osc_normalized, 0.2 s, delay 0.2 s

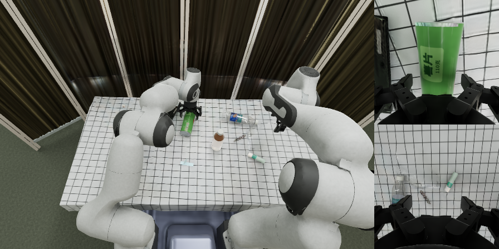R 456 -402 276, 0 0 -100, -100 7 0, 85. L 634 4 52, -21 4 -98, -20 -98 0, 85. Camera -107 29 1114, 55 -1 -84, 1 -100 2

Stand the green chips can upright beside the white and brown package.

[0.000, 0.000, 0.000, 0.000, 0.000, 0.000, -1.00, -0.001, 0.000, -0.003, 0.000, 0.000, 0.000, -1.00]
